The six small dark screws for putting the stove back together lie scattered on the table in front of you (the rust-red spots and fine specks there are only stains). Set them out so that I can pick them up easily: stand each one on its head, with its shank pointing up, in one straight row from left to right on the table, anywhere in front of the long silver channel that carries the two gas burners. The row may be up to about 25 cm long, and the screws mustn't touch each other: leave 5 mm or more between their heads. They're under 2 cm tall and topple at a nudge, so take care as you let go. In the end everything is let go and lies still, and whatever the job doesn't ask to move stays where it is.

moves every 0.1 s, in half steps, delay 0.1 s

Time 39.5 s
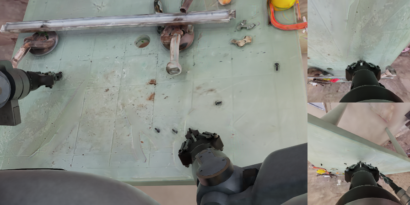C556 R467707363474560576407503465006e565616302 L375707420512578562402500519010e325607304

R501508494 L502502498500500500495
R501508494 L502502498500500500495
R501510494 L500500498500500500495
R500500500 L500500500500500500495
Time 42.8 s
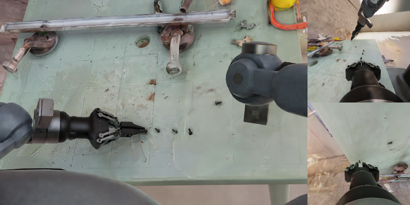C556 R519705397521576561405501531019e569610301 L439705365586550512509508401006e332629288

R501500504 L498498508
L499498506
L499498506
L499498504
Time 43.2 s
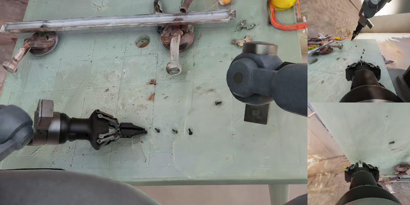C556 R520706397522576561405501532019e568611301 L439706366586549512510507401006e332630288

hold
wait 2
R502504502
R501508506500496500500
R503510505
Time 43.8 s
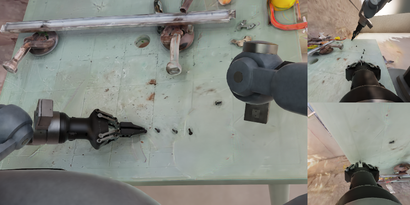C556 R520706398521576561405501532019e568611301 L439706366586549513510507401006e332630288

R505510503498496500500
R505512505500496500500
R507510506500496498500
R506508499
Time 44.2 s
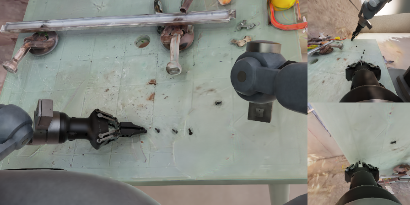C556 R520708399519576562404501529019e568611301 L439706366586549513510507401006e332630288

R502508498
R500508498
R500510498
R501510496
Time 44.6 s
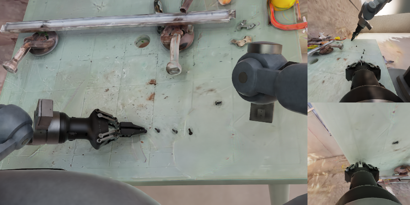C556 R521709400519576562404501528019e568611301 L439706366586549513510507401006e332630288

R500500500
R500500500
hold
hold
